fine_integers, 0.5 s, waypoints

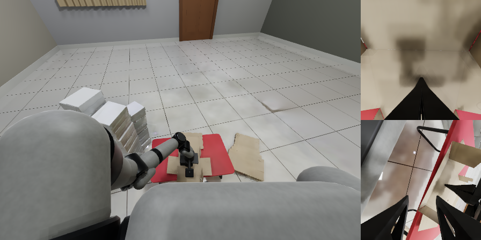R 271 -44 39, 57 43 -70, 57 41 71, 43. L 403 6 18, -7 0 -100, 4 100 0, 0. Base. Camera 63 60 759, 70 -1 -71, -1 -100 0
27071,-4380,3926,11802,23384,9834,4320,40276,638,1788,-588,-30697,-47,0,0,0,0

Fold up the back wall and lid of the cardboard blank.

27672,-4439,3716,11802,23384,9834,4477,40607,607,890,-588,-30697,-47,0,-98,60,4
